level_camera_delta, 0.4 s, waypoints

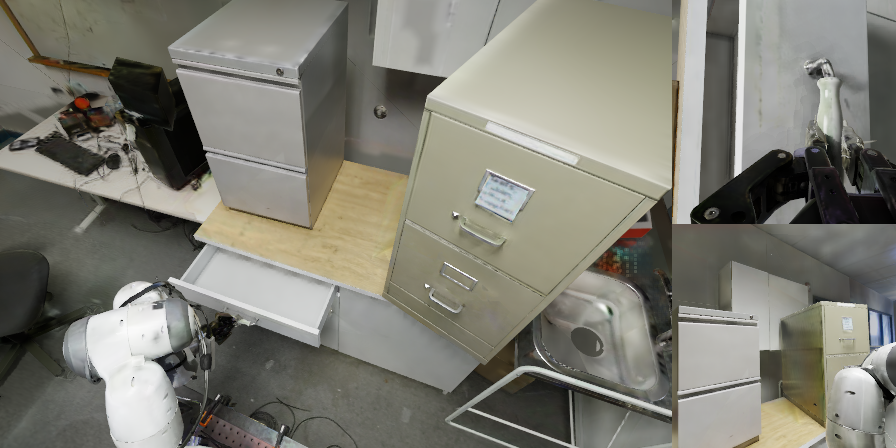R -353 1197 526, 67 41 62, -16 89 -42, 12. Camera 1110, 0 77 63, 100 0 0

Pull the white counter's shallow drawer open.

R487498459499500499488
